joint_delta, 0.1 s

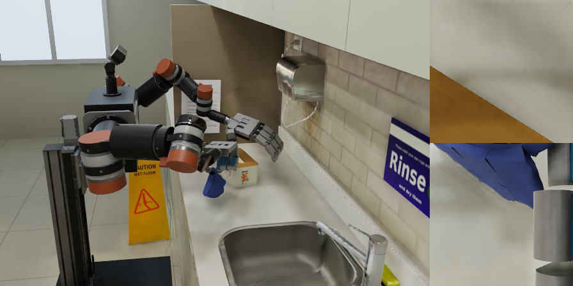R joints 6 63 133 110 110 41 153, 398 -154 116, -1 -2 -100, -85 -53 2, 0, tips -100 -77 127, -86 -91 120, -50 -87 90, -26 -103 88. L joints -40 109 -154 67 -50 -30 106, 578 34 117, 18 35 -92, 97 -21 11, 144, tips -104 36 147, -158 206 126, -126 220 127, -95 235 127. Camera 173 -1768 840, 13 93 -34, 99 -14 0

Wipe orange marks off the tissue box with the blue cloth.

Rt500500500i500500500m500500500r500500500 L500500500500500500500501t500500500i500501499m500500500r500501500
